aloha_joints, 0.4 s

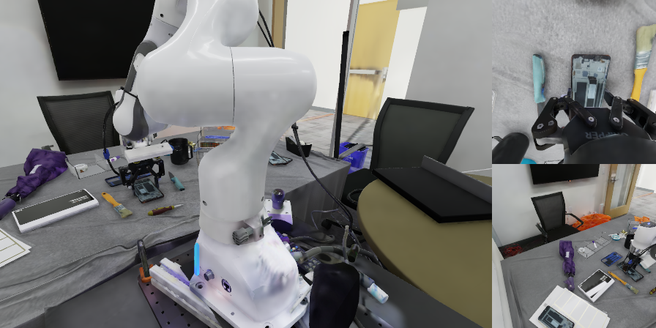R joints -30 36 25 -128 -40 156 29, 518 3 5, 0 0 -100, 3 100 0, 76. Camera -315 224 433, 72 -58 -38, -63 -78 0
[-0.524, 0.628, 0.444, -2.233, -0.696, 2.730, 0.503, 0.86]

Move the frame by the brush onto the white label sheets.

[-0.507, 0.527, 0.623, -2.240, -0.610, 2.600, 0.503, 0.64]
